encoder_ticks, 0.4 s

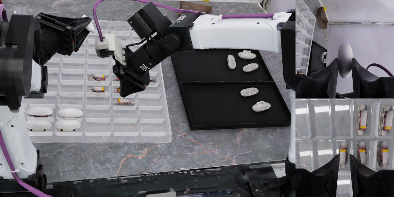R joints 49 118 87 -29 -22 -33, 278 90 67, 2 61 -79, 100 -3 -1, 20. L joints -1 93 27 65 29 -89, 392 187 181, 87 -50 -2, 2 0 100, 22. Camera -266 190 713, 61 -20 -77, -12 -98 16
2605,3386,3042,1716,1795,1676,20,2042,3111,2353,2790,2380,1030,22

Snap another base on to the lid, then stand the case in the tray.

2604,3386,3039,1702,1794,1675,19,2042,3111,2353,2790,2380,1030,0
